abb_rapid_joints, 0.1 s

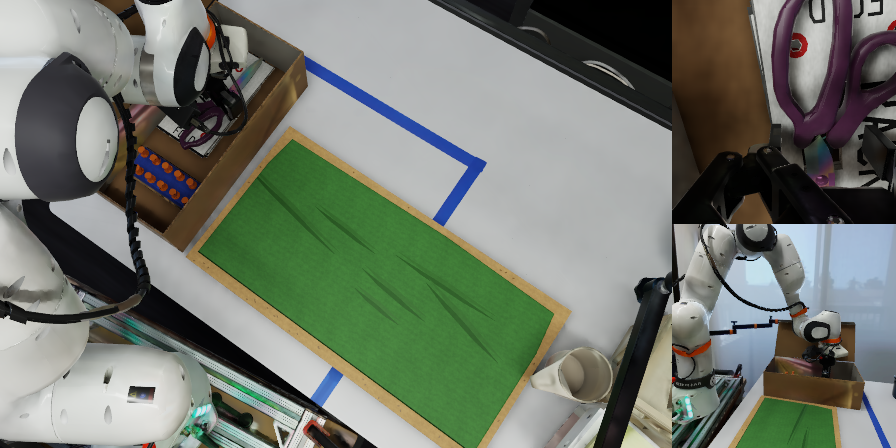R joints 24 23 -4 -131 1 155 36, 495 184 26, 0 0 -100, 28 96 0, 63. Camera 142 -297 1051, 22 17 -96, 45 -89 -5
MoveAbsJ [24.2,23.5,-3.6,-131.2,1.0,155.4,36.1], vmax, fine, tool0;
g_MoveTo 62.7;

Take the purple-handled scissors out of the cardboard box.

MoveAbsJ [24.1,22.9,-3.5,-131.3,1.1,154.9,35.7], vmax, fine, tool0;
g_MoveTo 58.4;
